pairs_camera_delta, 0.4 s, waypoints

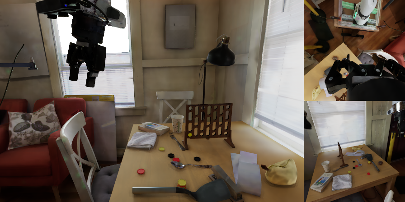R -191 -46 417, -21 97 14, -76 -25 59, 88. Camera 458, -3 -98 -22

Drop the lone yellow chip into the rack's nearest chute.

position x=+92 y=+79 z=+121 rotation rx=+12.5 ry=+6.5 rz=-15.4
